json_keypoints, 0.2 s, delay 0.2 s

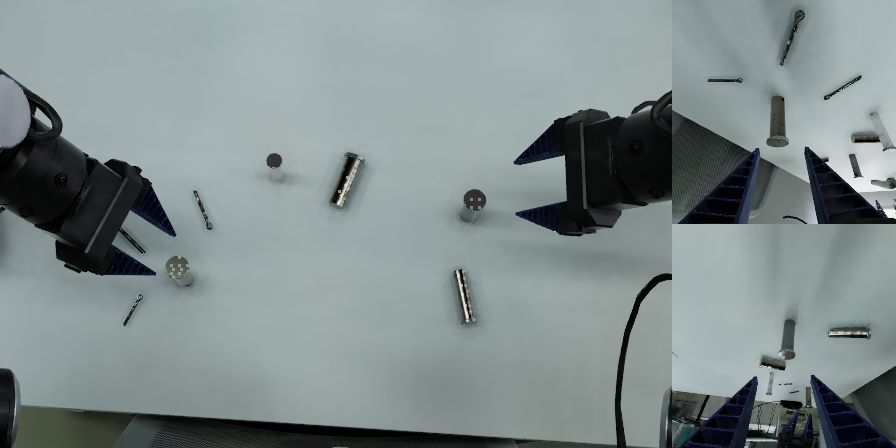R 454 -174 125, 7 49 -87, -99 -7 -12, 56. L 366 228 89, -18 -48 -86, 93 -36 0, 47. Camera 141 14 1122, 25 2 -97, 6 -100 0
{"right": {"points": [445.6, -233.0, 228.5, 491.0, -170.8, 129.0, 416.2, -176.4, 120.1]}, "left": {"points": [388.4, 285.8, 191.8, 397.7, 215.9, 89.1, 334.9, 240.1, 88.9]}}

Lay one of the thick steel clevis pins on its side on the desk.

{"right": {"points": [442.4, -210.6, 192.5, 482.2, -156.2, 87.8, 416.5, -147.6, 88.3]}, "left": {"points": [387.5, 288.5, 190.5, 395.9, 220.2, 86.8, 334.1, 244.3, 87.1]}}
